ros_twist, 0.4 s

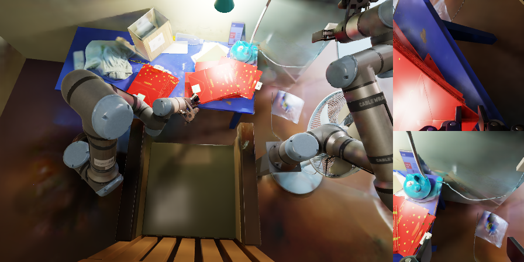R 371 -532 432, 49 1 -87, 2 -100 0, 88. L 304 -39 39, 40 -52 -76, -51 56 -65, 23. Camera -204 -20 1108, 31 -1 -95, -3 -100 0

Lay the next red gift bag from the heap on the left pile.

right_twist: {linear: {x: 0.000, y: 0.000, z: 0.000}, angular: {x: 0.00, y: 0.00, z: 0.00}}
right_gripper: {position: 0.088}
left_twist: {linear: {x: -0.001, y: 0.002, z: 0.077}, angular: {x: -0.17, y: -0.13, z: 0.01}}
left_gripper: {position: 0.000}
